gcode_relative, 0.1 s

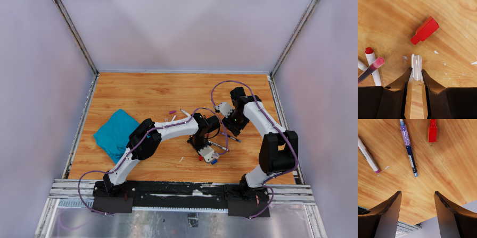R 279 -281 93, 12 2 -99, 78 -62 8, 50. L 218 -77 15, -18 -11 -98, -56 83 1, 13. Camera -178 -12 970, 51 3 -86, 3 -100 -1

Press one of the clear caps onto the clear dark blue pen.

T1 G91 G1 X5.3 Y9.8 Z-9.2 A-0.4 B1.7 C2.5 S41.9
T2 G91 G1 X-0.3 Y2.2 Z-1.0 A0.1 B0.0 C-0.4 S0.0
